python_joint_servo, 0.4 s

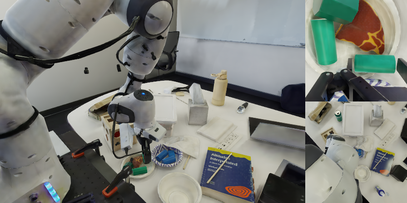R joints -28 52 31 -141 50 201 -24, 400 22 30, 10 14 -99, 55 82 17, 72. Camera -21 -459 622, 63 64 -44, 70 -71 -2
arm.servo_j([-0.485, 0.914, 0.543, -2.458, 0.870, 3.516, -0.420])
arm.gripper.move(0.072)

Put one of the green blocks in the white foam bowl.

arm.servo_j([-0.496, 0.927, 0.540, -2.455, 0.832, 3.519, -0.390])
arm.gripper.move(0.071)
